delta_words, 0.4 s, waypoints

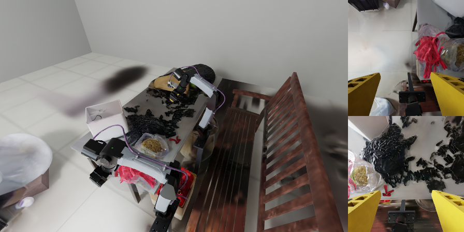R 7 636 1002, -42 88 22, 47 0 88, 93. L -309 641 369, -38 90 22, 48 -1 88, 93. Camera 950, 0 64 77, 100 0 0

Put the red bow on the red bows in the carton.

R right 2 down 32 near 17 tipaway 1 ccw 8 tipright 4
